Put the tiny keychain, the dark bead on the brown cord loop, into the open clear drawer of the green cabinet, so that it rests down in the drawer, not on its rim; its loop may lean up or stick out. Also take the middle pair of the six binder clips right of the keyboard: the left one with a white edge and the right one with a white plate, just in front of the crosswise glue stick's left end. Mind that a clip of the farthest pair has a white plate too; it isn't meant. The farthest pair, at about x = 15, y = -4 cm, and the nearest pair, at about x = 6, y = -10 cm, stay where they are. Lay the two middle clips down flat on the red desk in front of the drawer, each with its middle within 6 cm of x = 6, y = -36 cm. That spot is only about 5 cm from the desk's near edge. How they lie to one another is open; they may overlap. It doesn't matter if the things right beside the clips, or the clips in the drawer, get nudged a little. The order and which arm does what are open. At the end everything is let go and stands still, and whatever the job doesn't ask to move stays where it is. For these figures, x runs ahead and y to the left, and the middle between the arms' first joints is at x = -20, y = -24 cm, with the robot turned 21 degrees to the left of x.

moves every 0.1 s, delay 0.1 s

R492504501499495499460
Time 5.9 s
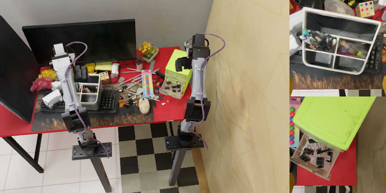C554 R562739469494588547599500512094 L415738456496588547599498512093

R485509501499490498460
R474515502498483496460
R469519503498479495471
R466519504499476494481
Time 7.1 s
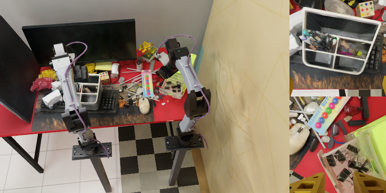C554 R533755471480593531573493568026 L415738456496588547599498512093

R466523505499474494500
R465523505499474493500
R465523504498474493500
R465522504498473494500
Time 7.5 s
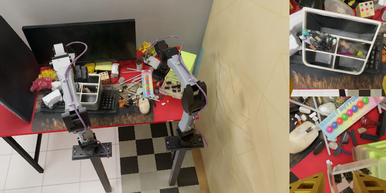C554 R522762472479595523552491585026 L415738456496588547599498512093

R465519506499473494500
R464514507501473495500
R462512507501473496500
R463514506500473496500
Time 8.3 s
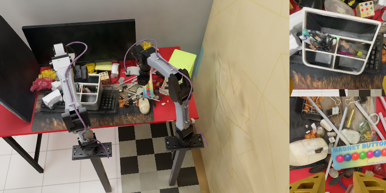C554 R499776476483598508501492600026 L415738456496588547599498512093

R467518500497472494500
R468519498496473493500
R470521496494473492500
R473522493494472490500
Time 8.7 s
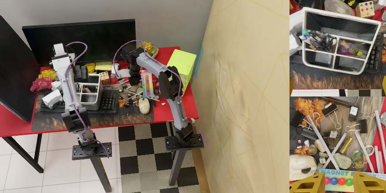C554 R485782479483599505474491596026 L415738456496588547599498512093

R478523491493473489500
R489517488493480490500
R496518487493486492500
R501517487494492493500
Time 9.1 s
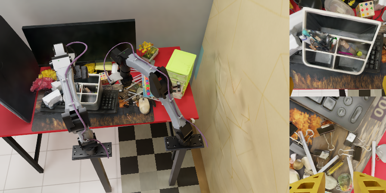C554 R474788481487599501453494588026 L415738456496588547599498512093

R500518489494494494500
R497519490495495494500
R497517492495496495500
R499514493496497496500
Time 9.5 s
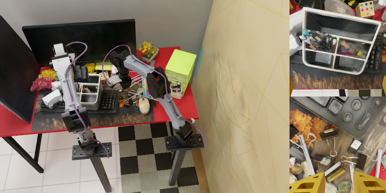C554 R473793480490600498449497586026 L415738456496588547599498512093

R501512494497498496500
R502512494497498497500
R502514494497498497500
R502517493497498497500
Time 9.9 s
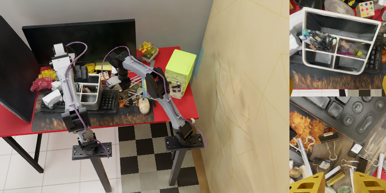C554 R472794480491600498448497585026 L415738456496588547599498512093

R503517492496498496500
R503514492496498496500
R503510493497498497500
R503510493497498497500
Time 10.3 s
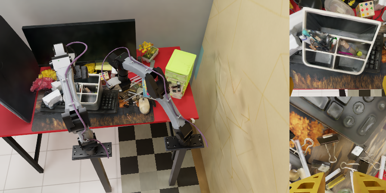C554 R472796480491600498448497585026 L415738456496588547599498512093

R504511492497499496500
R504509492496499496500
R504508493497499497500
R504507494497499497500
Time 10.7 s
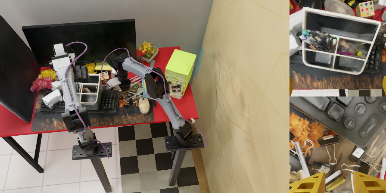C554 R472797479491600497447498585026 L415738456496588547599498512093

R504504495497499498500
R503502497
R503501497
R503500497
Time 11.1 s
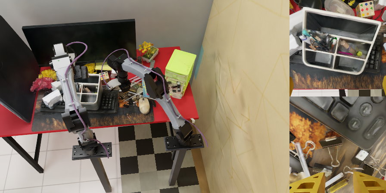C554 R472799479493600496447500585026 L415738456496588547599498512093

R502499498
R501499498
hold
hold
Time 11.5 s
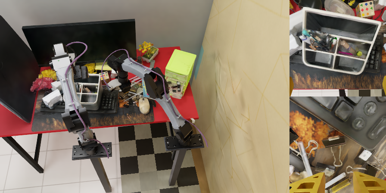C554 R473799478494600495446501584026 L415738456496588547599498512093

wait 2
R500507499502504497500
R501516498505508493500
R501523498505509493500
R499525501505507494500
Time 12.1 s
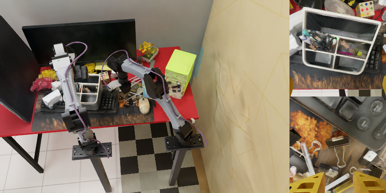C554 R474801476498600494448504585026 L415738456496588547599498512093

R496520508506506498500
R496513511506505500500
R497507511506504501500
R496504510506504501500
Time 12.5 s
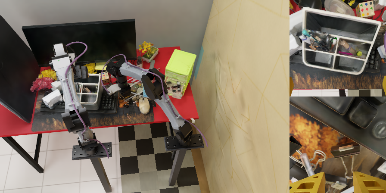C554 R474806475502600494451506587026 L415738456496588547599498512093

R496503510505503501500
R497502509505503501500
R497502509505503501500
R497506507504503501500
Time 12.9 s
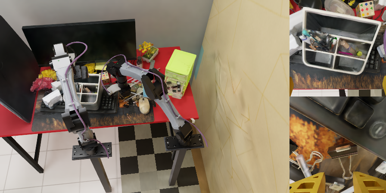C554 R474806475501600496452504587026 L415738456496588547599498512093

R498508505503502500500
R498509503
R499510502
R499510501
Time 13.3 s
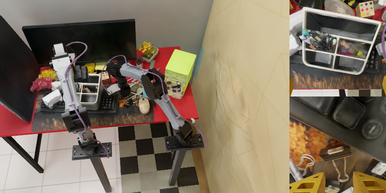C554 R473808477501600499453501588026 L415738456496588547599498512093

R499511500
R499511501
R499509500
R499507500
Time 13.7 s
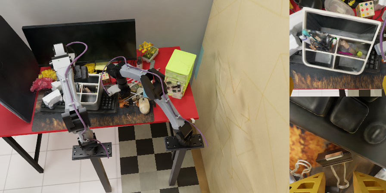C554 R474810477501600499454501589026 L415738456496588547599498512093

R499505500
R499503500
R500503500
R500503499
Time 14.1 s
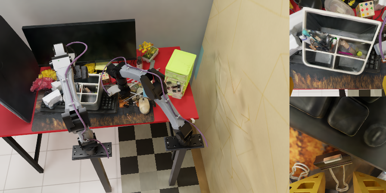C554 R473811477501600500454501589026 L415738456496588547599498512093

R500503499
R500502499
R500502499
R500502499
R500502499
R500502499
R500502499
R500502499
R500502499
R500502499
R500502499500500500474
R500502499500500500474
R501502498499500500489
R501502498499500500489
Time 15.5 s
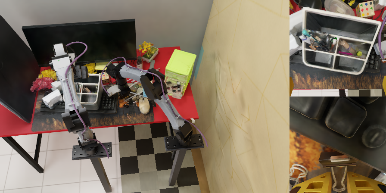C554 R473811477501600500454500589013 L415738456496588547599498512093

R501502498499500500489
R501495498
R501488498
R502474499
R502460499
R502455499
R503457498
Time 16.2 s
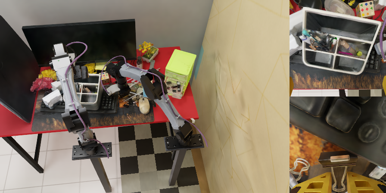C554 R473808478501600500454500589013 L415738456496588547599498512093

R505469496
R506476495
R505480495
R504481497
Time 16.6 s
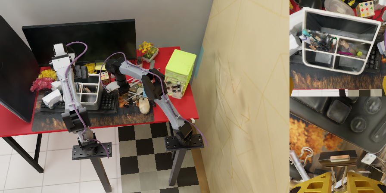C554 R473803478501600500454501589012 L415738456496588547599498512093

R503481498
R502482498
R502486498
R501489499
